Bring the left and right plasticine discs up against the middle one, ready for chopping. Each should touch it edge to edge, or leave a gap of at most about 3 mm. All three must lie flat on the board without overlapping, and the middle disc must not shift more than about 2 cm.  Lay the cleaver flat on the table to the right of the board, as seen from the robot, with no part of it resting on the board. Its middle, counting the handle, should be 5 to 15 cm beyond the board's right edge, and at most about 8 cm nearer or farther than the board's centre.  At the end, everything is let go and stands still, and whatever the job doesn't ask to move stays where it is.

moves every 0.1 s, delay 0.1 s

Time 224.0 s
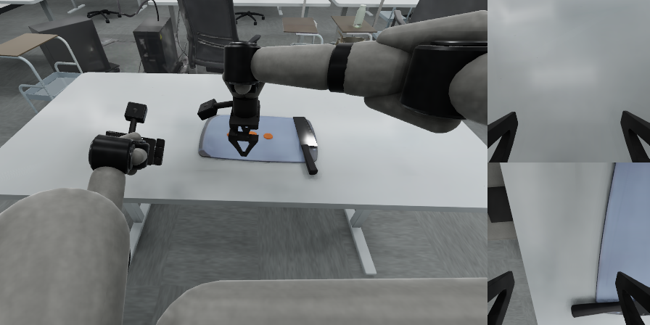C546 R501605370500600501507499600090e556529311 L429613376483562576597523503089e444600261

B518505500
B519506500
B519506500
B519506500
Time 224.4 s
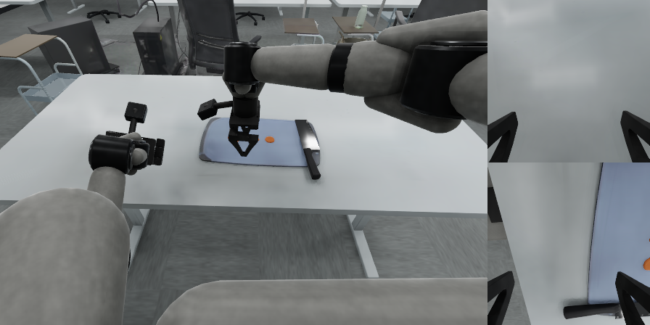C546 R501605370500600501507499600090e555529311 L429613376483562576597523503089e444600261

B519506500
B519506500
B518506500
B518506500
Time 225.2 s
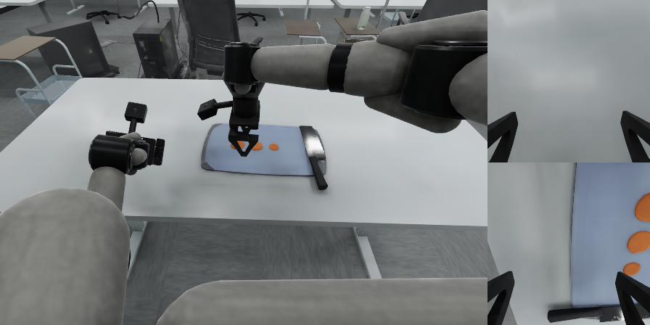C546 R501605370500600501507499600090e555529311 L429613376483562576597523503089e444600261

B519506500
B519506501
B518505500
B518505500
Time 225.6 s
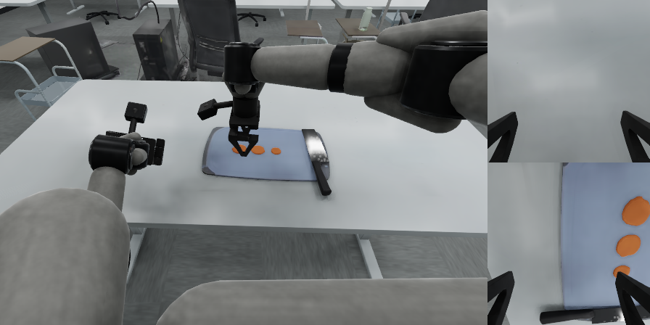C546 R501605370500600501507499600090e556529311 L429613376483562576597523503089e444600261

B518505500
B519506500
B519506500
B519506500
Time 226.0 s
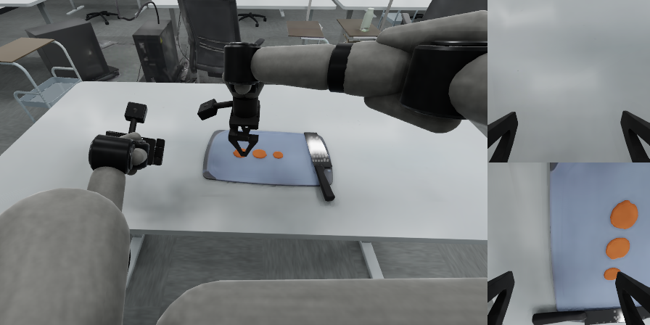C546 R501605370500600501507499600090e555529311 L429613376483562576597523503089e444600261

B519506500
B518506500
B518506500
B518506500
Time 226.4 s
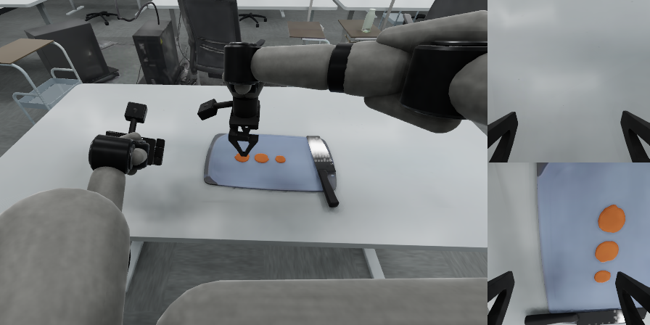C546 R501605370500600501507499600090e555529311 L429613376483562576597523503089e444600261

B518506500
B519506500
B519506500
B519506500
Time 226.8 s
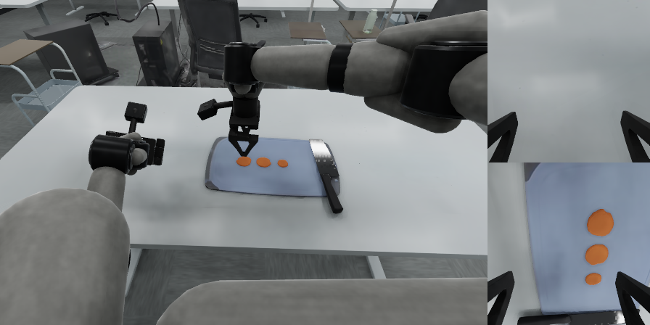C546 R501605370500600501507499600090e555529311 L429613376483562576597523503089e444600261

B519506500
B518505500
B518505500
B518505500
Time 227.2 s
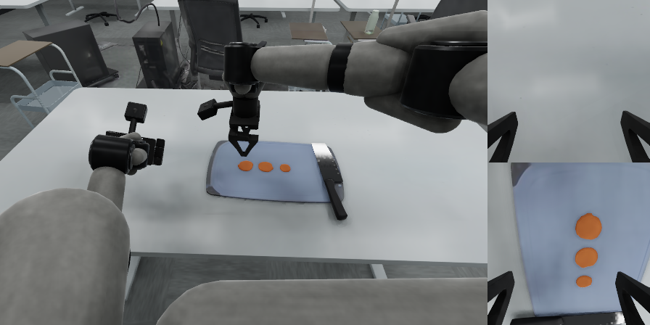C546 R501605370500600501507499600090e555529311 L429613376483562576597523503089e444600261

B518506500
B519506500
B519506500
B514505500
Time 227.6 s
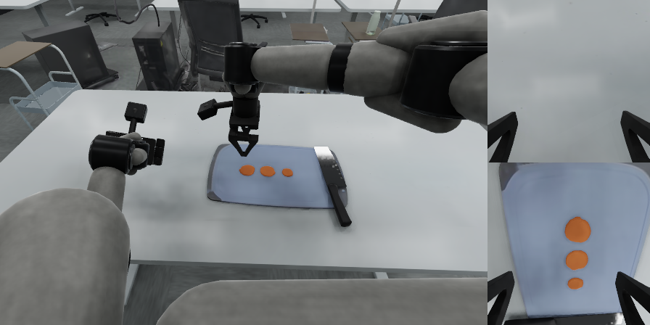C546 R501605370500600501507499600090e556529310 L429613376483562576597523503089e444600261

B509503500
B504502500
hold
hold
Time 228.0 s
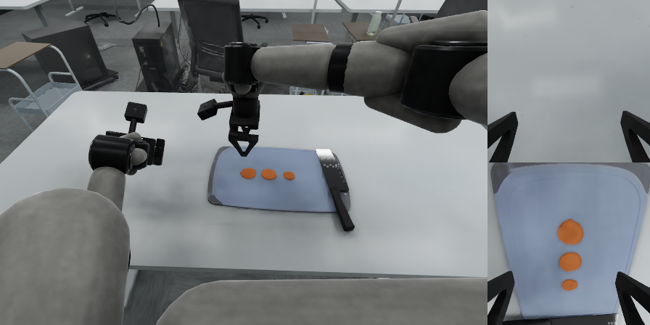C546 R501605370500600501507499600090e555529311 L429613376483562576597523503089e444600261

hold
R502512501499500501473
R504524502499501501473
R506536503499501500485
R505537503
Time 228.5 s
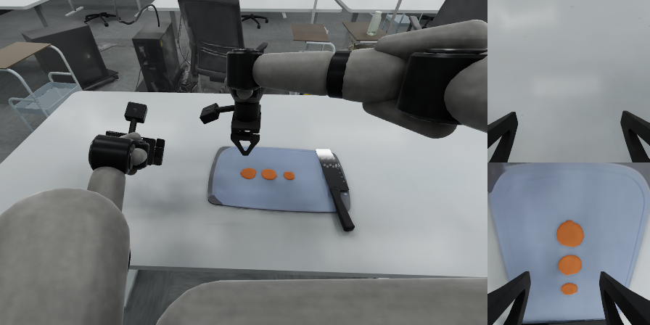C546 R502610370500600500507500600061e555532311 L429613376483562576597523503089e444600261

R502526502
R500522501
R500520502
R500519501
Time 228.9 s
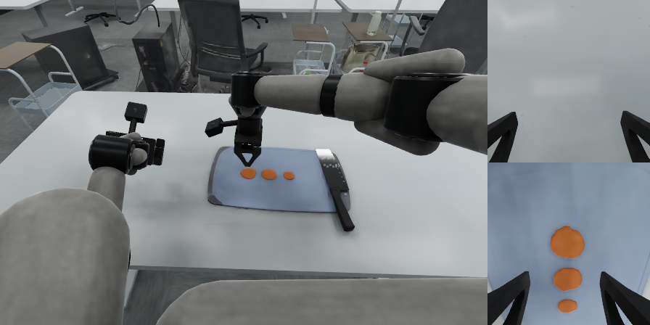C546 R503620371500600499507501600062e554538311 L429613376483562576597523503089e444600261

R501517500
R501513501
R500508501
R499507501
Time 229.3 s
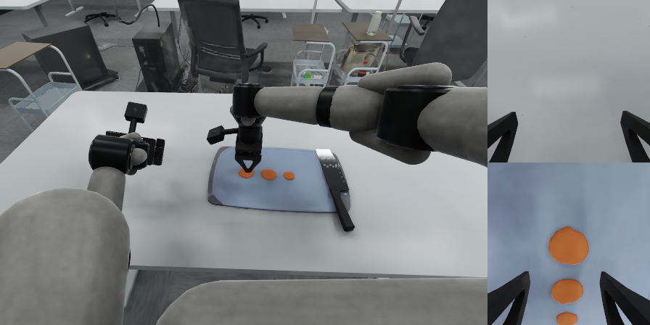C546 R504626371500600499507501600062e553542311 L429613376483562576597523503089e444600261

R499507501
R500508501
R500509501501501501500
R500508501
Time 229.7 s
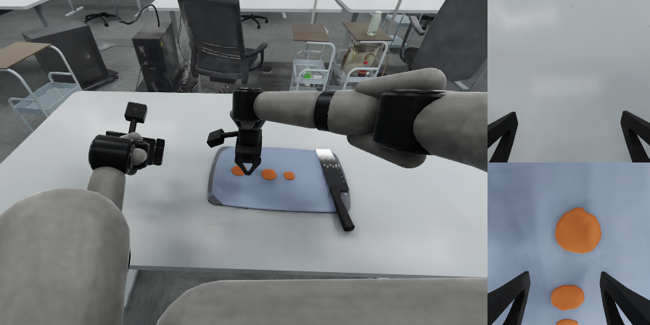C546 R504628371500600499507501600062e553543311 L429613376483562576597523503089e444600261

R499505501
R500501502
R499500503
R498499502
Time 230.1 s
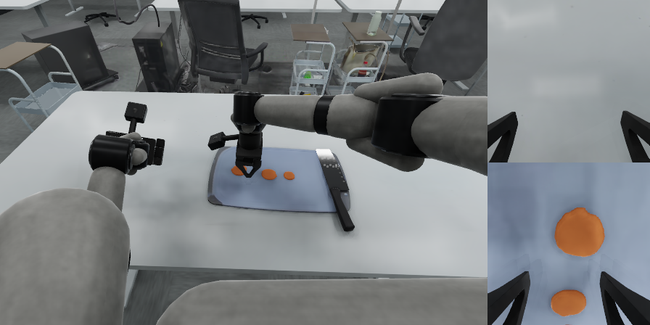C546 R504630371500600499508501600062e553544311 L429613376483562576597523503089e444600261

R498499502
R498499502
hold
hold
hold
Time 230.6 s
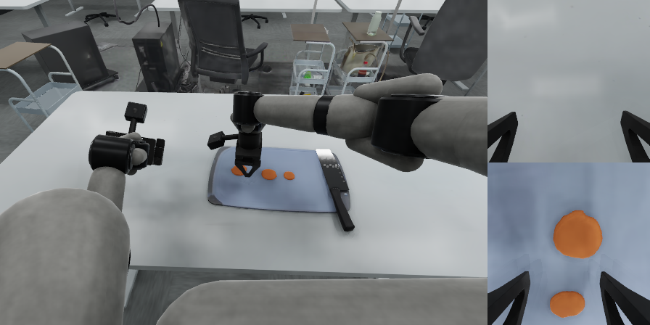C546 R504630371499600500508500600062e552544311 L429613376483562576597523503089e444600261

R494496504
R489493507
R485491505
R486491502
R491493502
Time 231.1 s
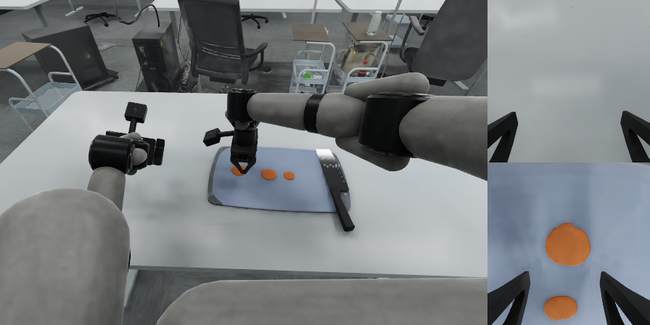C546 R500629373499600501508499600062e548544311 L429613376483562576597523503089e444600261

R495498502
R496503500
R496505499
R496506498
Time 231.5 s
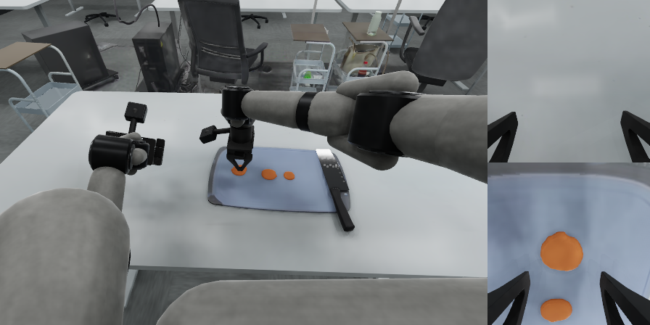C546 R498628375500600502508498600062e545544311 L429613376483562576597523503089e444600261

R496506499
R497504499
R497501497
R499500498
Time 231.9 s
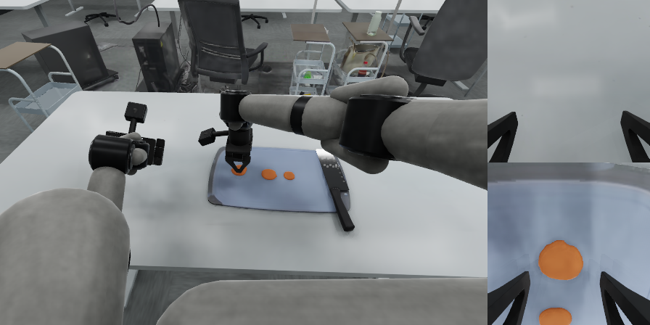C546 R497630375500600501508499600062e542545310 L429613376483562576597523503089e444600261

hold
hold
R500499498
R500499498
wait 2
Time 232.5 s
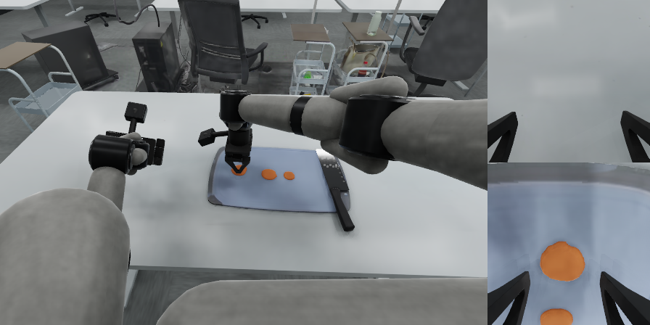C546 R497631375499600501508499600062e542545310 L429613376483562576597523503089e444600261

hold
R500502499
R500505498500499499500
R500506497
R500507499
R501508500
